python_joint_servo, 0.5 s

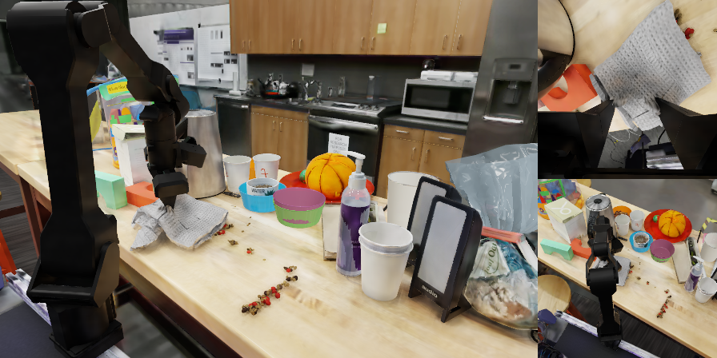R joints 29 97 65 -49 -4 61, 284 173 72, 12 15 -98, -52 -83 -19, 53. Camera -166 -405 357, 78 54 -33, 57 -82 0
arm.servo_j([0.507, 1.689, 1.141, -0.848, -0.069, 1.072])
arm.gripper.move(0.053)

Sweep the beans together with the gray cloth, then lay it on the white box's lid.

arm.servo_j([0.423, 1.706, 1.160, -0.840, -0.057, 1.133])
arm.gripper.move(0.047)
